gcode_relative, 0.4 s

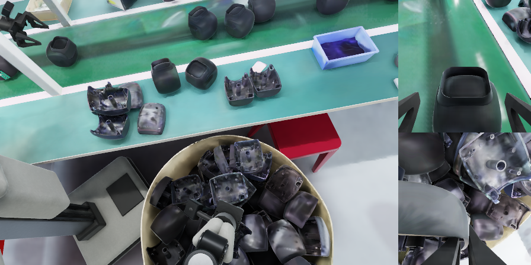R 437 -480 79, 26 4 -96, 86 45 26, 7. L 311 546 145, 66 -61 -45, -68 -73 1, 90. Camera 408 -480 752, 18 36 -92, 77 -63 -10

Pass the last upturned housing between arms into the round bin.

T1 G91 G1 X13.1 Y-47.8 Z-29.9 A-7.5 B-5.0 C-0.1 S0.0
T2 G91 G1 X0.0 Y0.0 Z0.0 A0.0 B0.0 C0.0 S90.0
